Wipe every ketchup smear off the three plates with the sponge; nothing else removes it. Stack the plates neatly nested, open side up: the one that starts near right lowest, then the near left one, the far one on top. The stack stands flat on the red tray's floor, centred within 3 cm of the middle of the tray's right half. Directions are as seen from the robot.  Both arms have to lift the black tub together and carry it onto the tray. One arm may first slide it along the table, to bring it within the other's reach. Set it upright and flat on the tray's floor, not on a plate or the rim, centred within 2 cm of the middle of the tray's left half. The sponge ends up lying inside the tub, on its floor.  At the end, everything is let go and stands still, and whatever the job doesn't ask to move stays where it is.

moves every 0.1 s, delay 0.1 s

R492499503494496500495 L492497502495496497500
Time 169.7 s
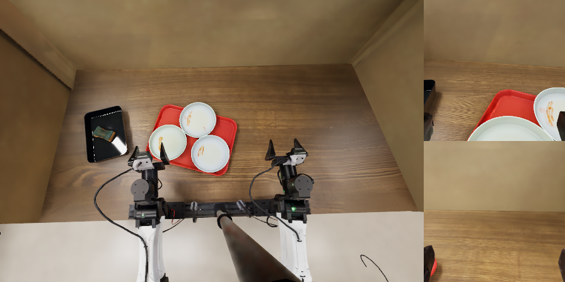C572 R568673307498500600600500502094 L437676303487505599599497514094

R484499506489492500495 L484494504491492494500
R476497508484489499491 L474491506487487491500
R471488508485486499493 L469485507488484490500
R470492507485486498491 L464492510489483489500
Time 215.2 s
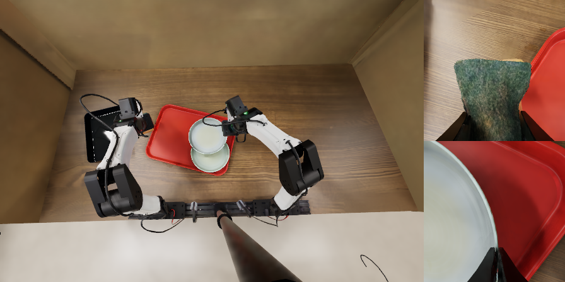C572 R516709329474595516596523518002 L420701337485588545594498535037

R498484470502498508500 L457470502507506503500
R496485473502498508500 L456469505507506503500
R495485477502498507500 L455470507507506503500
R493486481502498507500 L455472506507506504500
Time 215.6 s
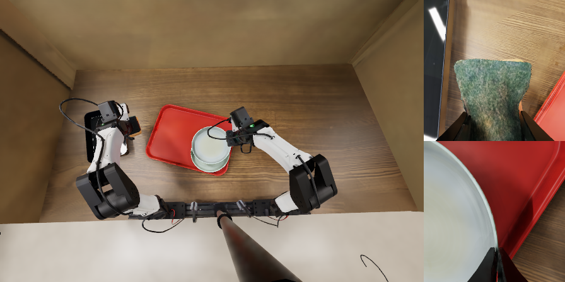C572 R520709318474595516595523518002 L407700333486589544594498534037

R491486490502498507500 L454473505507506504500
R490486496502498507500 L453473504507506504500
R488486500502498507500 L453474504506506504500
R488486500502498507500 L454479504506506505500
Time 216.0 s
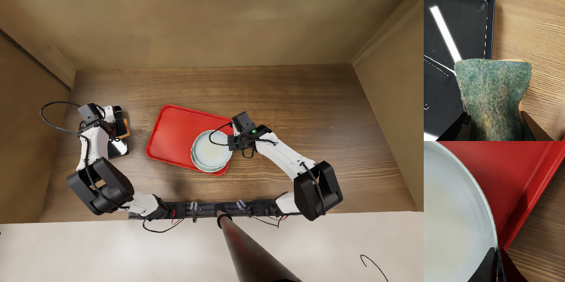C572 R522709313473595516595524518002 L391701330488590542594497533037

R488485501502498507500 L457483505507506505500
R488485501502497507500 L461485505507505505500
R489487501502497506500 L468482507507505505500
R491491501502498505500 L472479509508504506500
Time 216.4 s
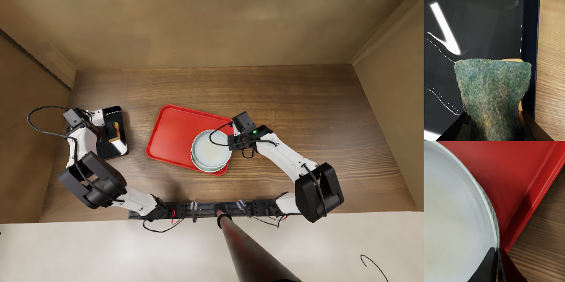C572 R521707313471594517595526519002 L381705327490591541595496532037

R493493502501498503500 L474478510508504507500
R497496501 L475479510508503506500
R498497502 L476478510508503506500
R499498502 L480475511508503506500
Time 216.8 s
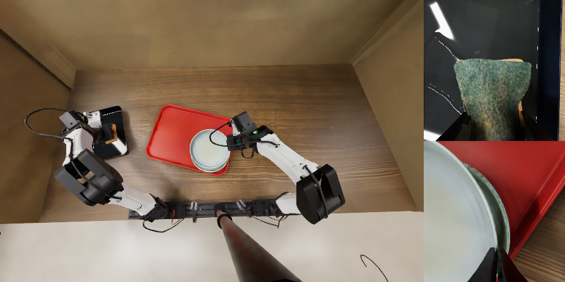C572 R519706312467593517593529520002 L376708327490591540595497530037

R500498502 L481474511508502506500
R500498502 L480474511508502506500
R500499502 L478476510508502506500
L478477510508502506500
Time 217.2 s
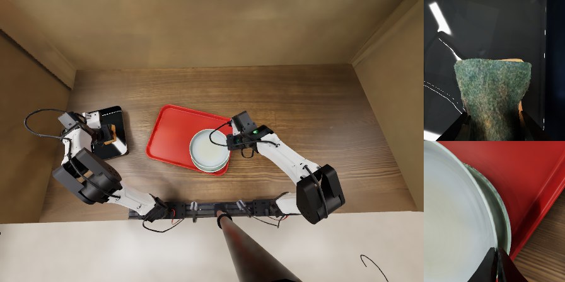C572 R518705313467593517593530520002 L375709326491591540595497530037

L479475510508502507500
L482473511508502507500
L483471511508502506500
L484471511508501506500
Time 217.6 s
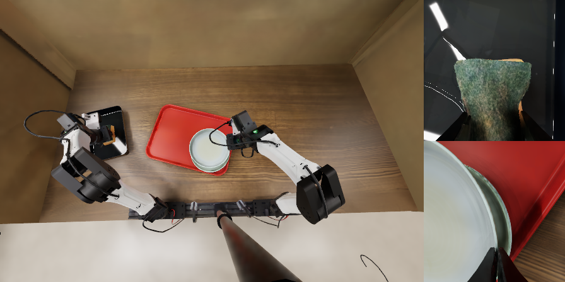C572 R518705313467593517593530521002 L373711326491591540596497529037

L484471511508501506500
L485472510508501506500
L485472510508501506500
L488475508507501505500
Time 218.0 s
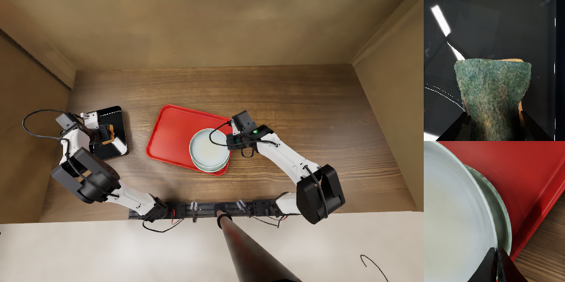C572 R518705313467593517593530521002 L372709327489590542596498529037

L493480506505501504500
L496485504503501503500
L498487503503500502500
L498489502
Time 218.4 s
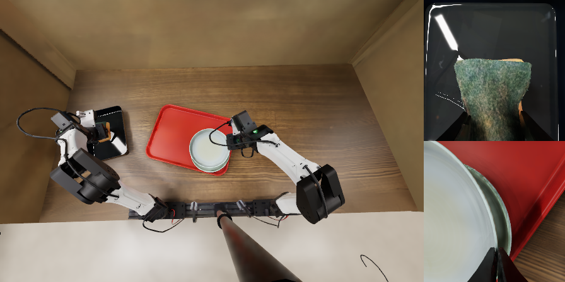C572 R518705313467593517593530521002 L370707328488588545596499528037

L500494500
L500499500
hold
L500502499
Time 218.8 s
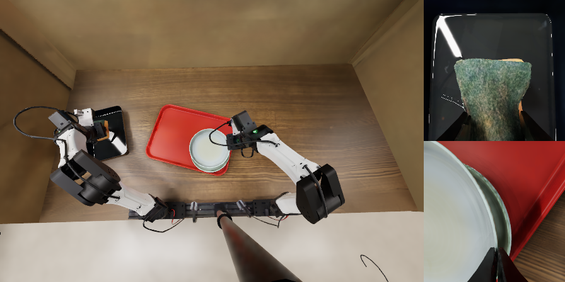C572 R518705313467593517593529521002 L369703329486587547596500528037

L500502499
L500502499
hold
L501502499
L501502499
L501502499
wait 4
R502508495 L501513499
R503515490 L500524500
R504516489 L503526497
R505519485 L506532494496500497500
R503517489 L505535494496501496500
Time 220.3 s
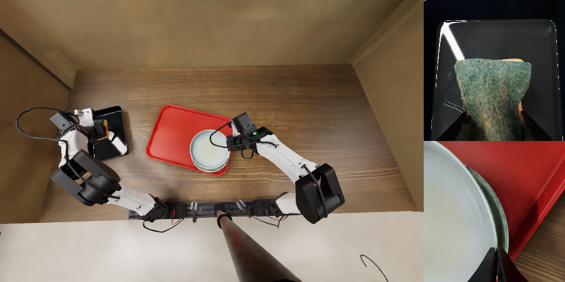C572 R519707313467593518593529521002 L368704330484585550596502528037

R502517490 L506538494495501496500
R502515489 L506534494495501496500
R502514490 L506530494495501496500
R502514490 L506528495496501497500
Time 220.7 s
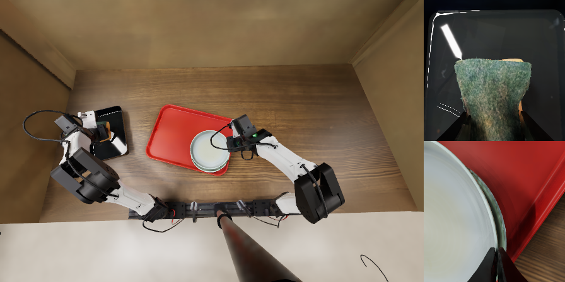C572 R519710313466592519593530522002 L368710330484585550596502528037

R502514490 L506528495496501497500
R502514490 L507530494495500496500
R502513490 L506528494495500496500
R502512490 L506527494496501497500
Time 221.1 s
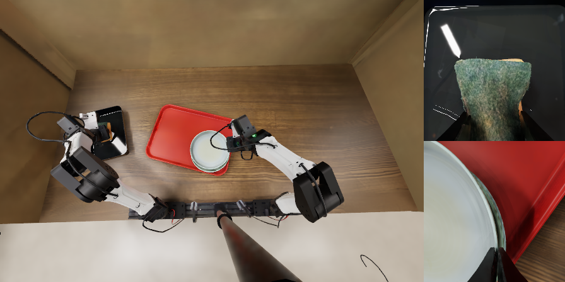C572 R519711313466592519593530522002 L368712330484585550596502528037

R502511490 L506527494496501497500
R502511490 L507525494495501496500
R502511490 L506523494495501496500
R502510490 L506521494496500497500
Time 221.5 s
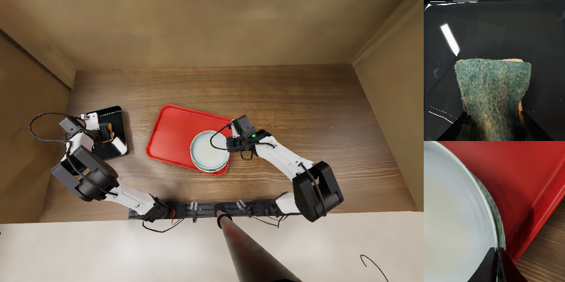C572 R519711313466592519593530522002 L368714330484585550596502528037

R502508492 L506519495496501497500
R501504496 L506519494496501497500
R500502498 L506518494496501497500
L506516495496500497500
